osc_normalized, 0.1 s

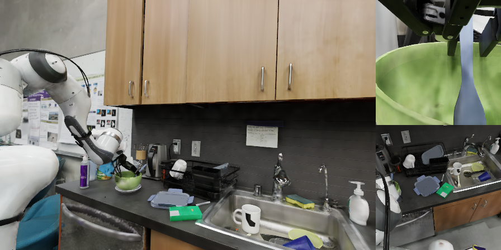R 661 145 226, 70 -30 -65, -40 -92 0, 29. Camera -177 -547 504, 91 41 0, 41 -91 4

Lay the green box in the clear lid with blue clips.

[-0.032, 0.008, 0.042, 0.000, 0.000, 0.000, 0.33]
